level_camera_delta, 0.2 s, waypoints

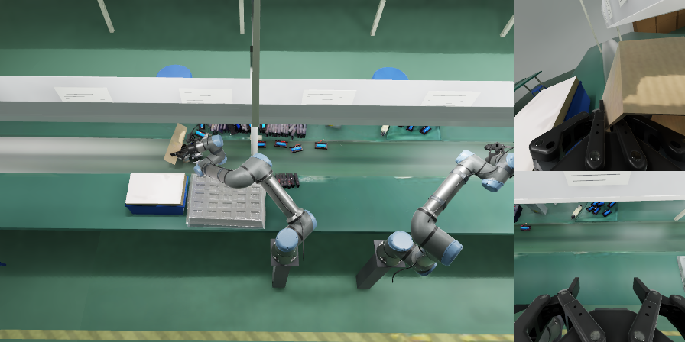R 1139 1776 1053, -1 89 46, 100 1 -1, 87. L -504 2124 1329, -95 30 -13, 0 38 93, 7. Camera 2286, 1 87 50, 100 -1 0

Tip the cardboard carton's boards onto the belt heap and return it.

R500500500500500500500 L501485484496501510499
